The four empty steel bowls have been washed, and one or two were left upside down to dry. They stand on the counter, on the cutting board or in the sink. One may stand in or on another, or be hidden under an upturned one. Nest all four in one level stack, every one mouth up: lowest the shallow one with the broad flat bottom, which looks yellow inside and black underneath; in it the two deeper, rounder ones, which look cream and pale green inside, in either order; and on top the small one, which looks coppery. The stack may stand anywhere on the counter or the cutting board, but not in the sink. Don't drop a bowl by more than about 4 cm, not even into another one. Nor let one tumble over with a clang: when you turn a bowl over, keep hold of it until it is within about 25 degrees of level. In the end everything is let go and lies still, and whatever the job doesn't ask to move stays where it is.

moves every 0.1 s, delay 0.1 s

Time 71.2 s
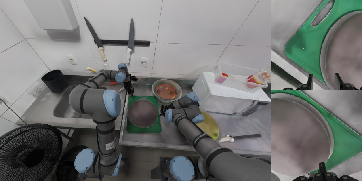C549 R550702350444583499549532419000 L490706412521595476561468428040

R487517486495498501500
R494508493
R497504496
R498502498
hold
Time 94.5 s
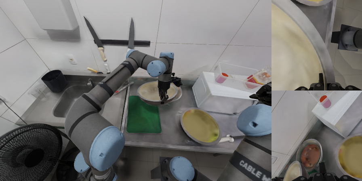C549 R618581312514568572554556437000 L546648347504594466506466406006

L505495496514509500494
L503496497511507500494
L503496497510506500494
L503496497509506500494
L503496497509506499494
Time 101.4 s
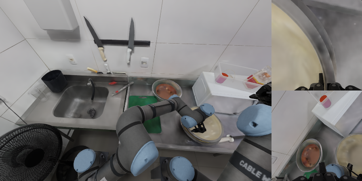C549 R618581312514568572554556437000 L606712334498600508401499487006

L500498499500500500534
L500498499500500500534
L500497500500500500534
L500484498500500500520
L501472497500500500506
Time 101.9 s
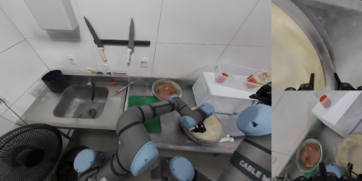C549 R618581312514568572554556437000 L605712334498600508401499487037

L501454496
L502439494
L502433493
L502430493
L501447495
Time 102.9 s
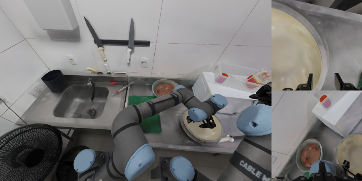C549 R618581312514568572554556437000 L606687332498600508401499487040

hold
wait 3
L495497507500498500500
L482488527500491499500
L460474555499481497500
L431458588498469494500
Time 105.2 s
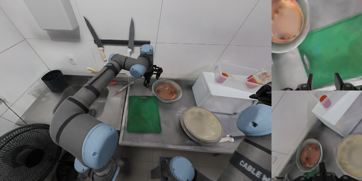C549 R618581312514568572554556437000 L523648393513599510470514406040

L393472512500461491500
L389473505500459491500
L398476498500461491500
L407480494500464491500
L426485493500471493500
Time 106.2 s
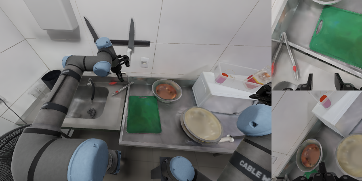C549 R618581312514568572554556437000 L474635395518596521534514407040

L498502500
hold
hold
hold
hold
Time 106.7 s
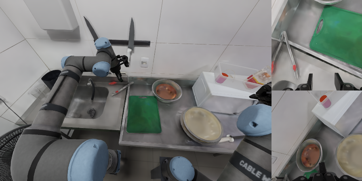C549 R618581312514568572554556437000 L473635395518596521535514407040

hold
R503502506499499500500
R510510522497497501500
R520523547495494503500
R529540577492490505500
R536562607489486507500
R529555591490488506500
R529575609488486507500
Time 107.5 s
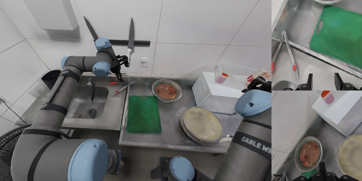C549 R625590328506572569556554438000 L474636395518596521535514407040

R519559581491489505500
R517583601488486506500
R511566577491489505500
R507594598488486506500
R503575575491489505500
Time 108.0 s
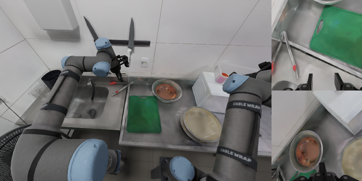C549 R632610356493580560561551439000 L474635395518596521535514407040

R497605593488486506500
R496583570491489505500
R488613584488486506500
R488589563491489505500
R479615572488486506500
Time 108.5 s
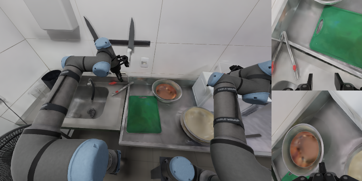C549 R632638381482585549566548442000 L474635395518596521535514407040

R482589553491489505500
R474612557489487506500
R467625555488486506500
R472602543490489505500
R468606539490489504500
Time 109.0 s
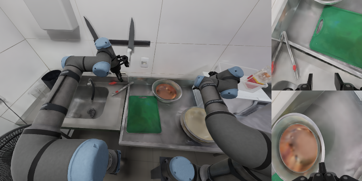C549 R626669399471588537570546445000 L474635395518596521535514407040

R470595530491490504500
R474578522493492503500
R481555515495494502500
R488534508497496502500
R493518504
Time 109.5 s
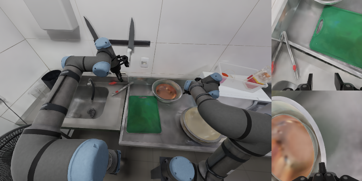C549 R618695408465590526574544448000 L474635395518596521535514407040

R496509502
R497504501
R498502501
hold
hold
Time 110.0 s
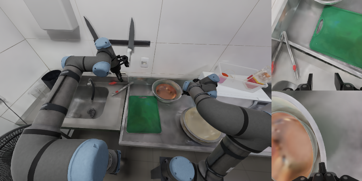C549 R617699409463590524574544449000 L474635395518596521535514407040

hold
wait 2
R499504501500500499534
R497508502500500499534
R495511502500500499534
R495514502500500500534
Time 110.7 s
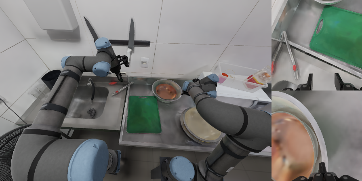C549 R616699409464590525574544449007 L474635395518596521535514407040

R494514502500501500521
R495514502500501500506
R495513501
R496511501
R496510500
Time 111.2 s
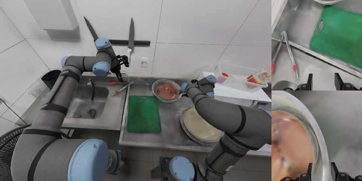C549 R615703410464590525574544449034 L474635395518596521535514407040

R497510500
R497509500
R497509500
R497508500
R498507500
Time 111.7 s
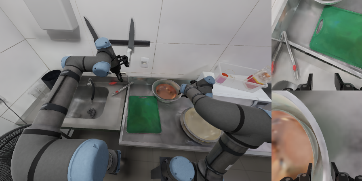C549 R614705411464590525574544449034 L474635395518596521535514407040

R498507500
R498506500
R498506500
R498506500
R499506500
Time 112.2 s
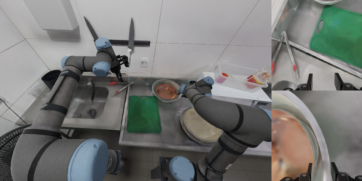C549 R613707411464590525574544449034 L474635395518596521535514407040

R499505500
R499505500
R499505500
R499505500
R498505499
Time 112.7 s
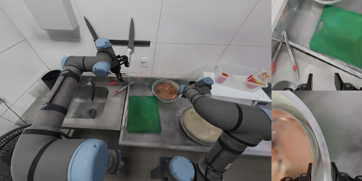C549 R613708411464590525574544449034 L474635395518596521535514407040

R498505499
R499505499
R499504499
R500503499
R500503499
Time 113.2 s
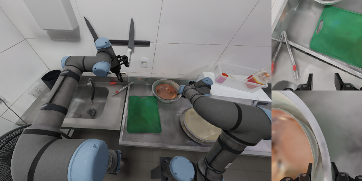C549 R612709412464590525574544449034 L474635395518596521535514407040

R500502499
hold
hold
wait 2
R500500500500500500466
R500499500500500500466
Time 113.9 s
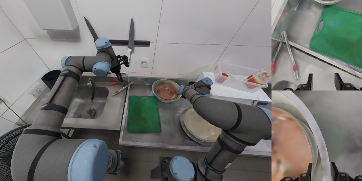C549 R612709411464590525574544449034 L474635395518596521535514407040

R500499500500500500466
hold
R500499500500499500479
R500498500500499500493
R500490501500500500494
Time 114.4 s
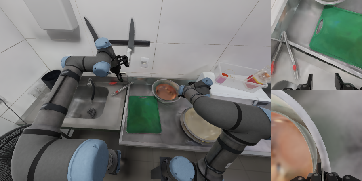C549 R612710411464590525574543449006 L474635395518596521535514407040

R500483501500500500494
R500474502501500500494
R500466502
R500471501
R500478501
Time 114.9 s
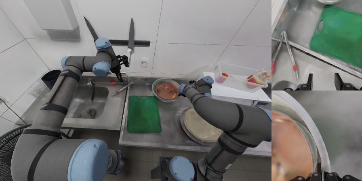C549 R612705411464590524574543449006 L474635395518596521535514407040

R500486501
R500492501
R500495501
R500496501
R500498501
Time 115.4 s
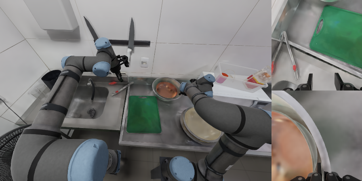C549 R612701411464590525574544449006 L474635395518596521535514407040

hold
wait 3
R501498495
R502495489
R503493484
R504491480
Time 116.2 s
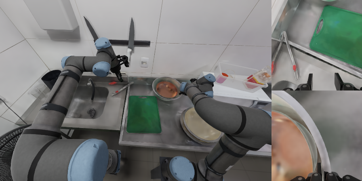C549 R612700411464590525574544449006 L474635395518596521535514407040

R505490478
R505489478
R505489477499499500494
R505489477
R505489477
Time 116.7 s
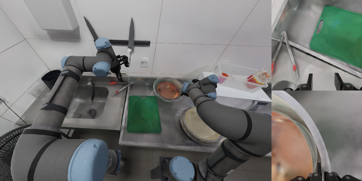C549 R614697405464590525574544449006 L474635395518596521535514407040

R505489477
R504489477
R504489477
R504491480
R504491480
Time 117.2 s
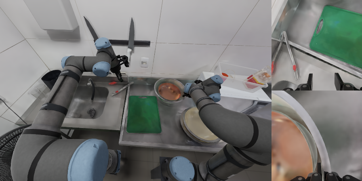C549 R615693398464590525575544450006 L474635395518596521535514407040

R504490480500499501494
R504490479
R504489478
R504489478
R504489477
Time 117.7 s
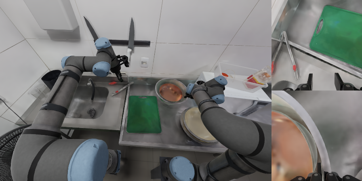C549 R616690393463590525575544450006 L474635395518596521535514407040

R505489477
R504491480
R504491480499499500494
R505491480
R505491479
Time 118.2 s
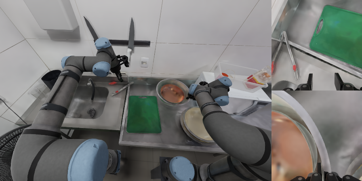C549 R617686387463590524575544451006 L474635395518596521535514407040

R506490478
R506490477
R506490477
R506490477
R505492480
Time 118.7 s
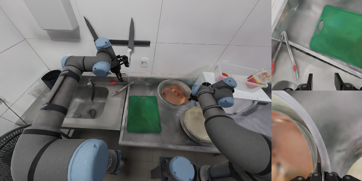C549 R619683381463590524575544451006 L474635395518596521535514407040

R506493480500499500494
R507493480
R508493479
R509493479
R510493478
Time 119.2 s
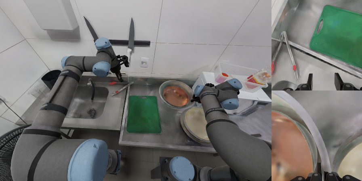C549 R621680375463590524576544451006 L474635395518596521535514407040

R510493478
R510493478
R509494481
R509494481499499500494
R510495481
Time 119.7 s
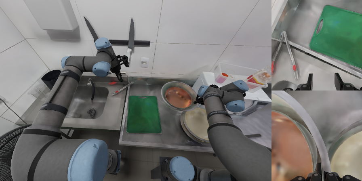C549 R624678369463590524576544452006 L474635395518596521535514407040

R512495480
R514495480
R514495479
R515495479
R515495479500499500494
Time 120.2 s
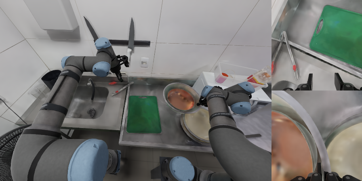C549 R628676363463590523576544452006 L474635395518596521535514407040

R513496482
R513496483
R514497483
R515497483
R516498482
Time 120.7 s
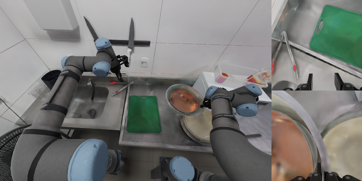C549 R632675358463590523576544453006 L474635395518596521535514407040

R517498482
R517498481500499500494
R517498481
R515498484
R515499484
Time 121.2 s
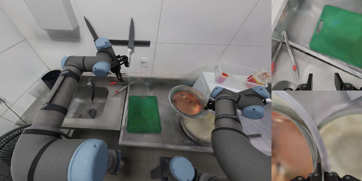C549 R637674353463590523577544453006 L474635395518596521535514407040

R516500484
R517501484
R518501483
R518501483499499500494
R518501482
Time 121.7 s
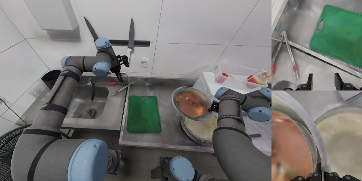C549 R642673348463590523577544453006 L474635395518596521535514407040

R518501482
R516501484
R516501485
R516501484
R517501484
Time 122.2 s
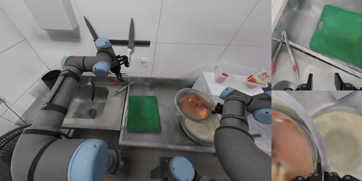C549 R647673344463590523577544454006 L474635395518596521535514407040

R518501483
R518501483499499501494
R519501482
R519501482
R516501484
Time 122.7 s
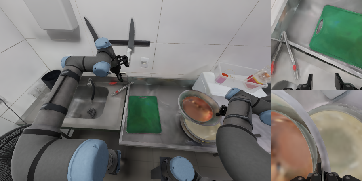C549 R652673339463590522577544454006 L474635395518596521535514407040

R516501484
R516501484
R517501484
R517500483499499500494
R517500483
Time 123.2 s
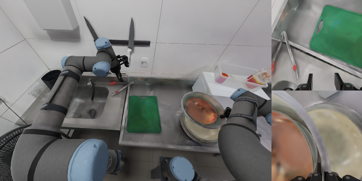C549 R657673334462590522577544454006 L474635395518596521535514407040

R517501483
R516501484
R515501486
R512501488
R511501489
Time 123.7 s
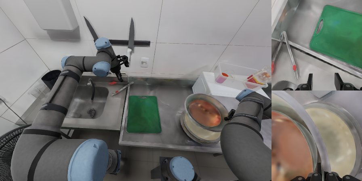C549 R662672330462590522578543455006 L474635395518596521535514407040

R510501490
R509502490
R508502491
R508502491
R507502492
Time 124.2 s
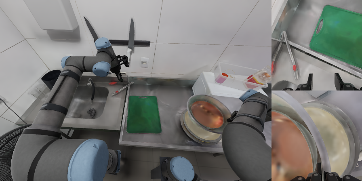C549 R665672327462590522578543455006 L474635395518596521535514407040

R507501493
R506501493500499501494
R505501494
R505502494
R504502495
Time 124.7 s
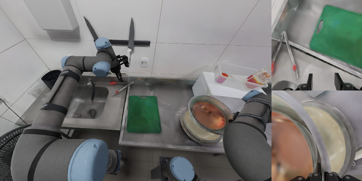C549 R667672325462590522578544455006 L474635395518596521535514407040

R503502495
R503502496
R503501496
R503501496
R503501496
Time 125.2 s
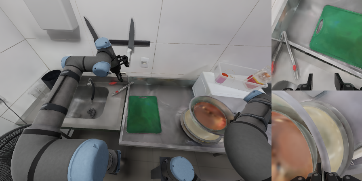C549 R668672324462590522578544456006 L474635395518596521535514407040

R503502496
R503502496
R503502496
R503502496
R503502496
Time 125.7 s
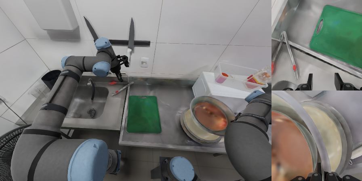C549 R669672323462590522578544456006 L474635395518596521535514407040

R502502496
R501502497
R501502498
R500502498
R500502499
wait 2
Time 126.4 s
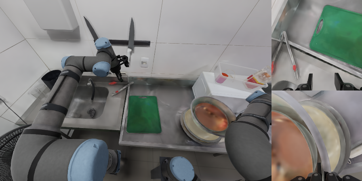C549 R670672322462590521578544456006 L474635395518596521535514407040

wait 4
R501508501
R503531504
R505559506
R504584506
R501594505
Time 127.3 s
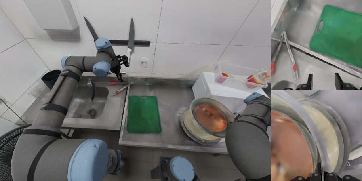C549 R671679323462590521578544456006 L474635395518596521535514407040

R498584503
R497560502
R497538501
R497520500
R498510500
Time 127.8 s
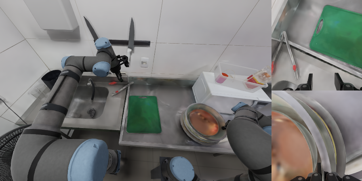C549 R671700324462590521578544455006 L474635395518596521535514407040

R498505500
R499503500
hold
hold
hold
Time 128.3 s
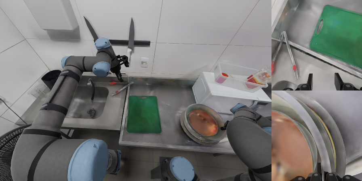C549 R670702324462590521578544455006 L474635395518596521535514407040

hold
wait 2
R500499500500500500534
R500498500500500500534
R500498500500500499534
R501497500500500499534
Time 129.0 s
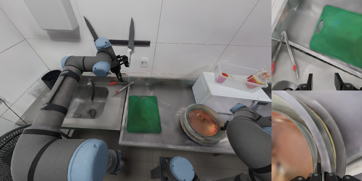C549 R670702324461590521578544455011 L474635395518596521535514407040

R507484497500500499523
R513472494500500499509
R520454489
R527439485
R529433483
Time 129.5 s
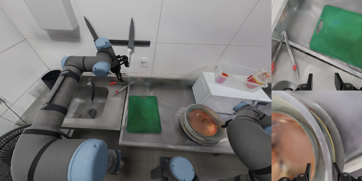C549 R673696323462590521578544456040 L474635395518596521535514407040

R530430483
R522447486
R515464490
R509480494
R505491496
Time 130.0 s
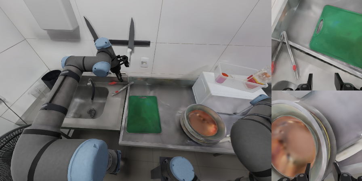C549 R680679319462590521578544456040 L474635395518596521535514407040

R503496498
R502500498
hold
R500502500
R499502500
